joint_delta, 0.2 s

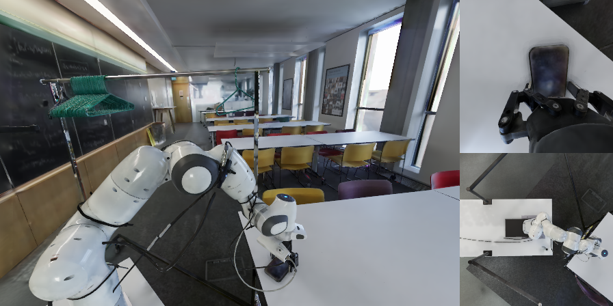R joints -29 45 6 -103 -5 148 -12, 595 -251 0, 1 1 -100, 14 99 1, 88. Camera -22 -540 721, 70 66 -29, 68 -73 -3

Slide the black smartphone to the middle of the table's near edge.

R519476489463508511555500
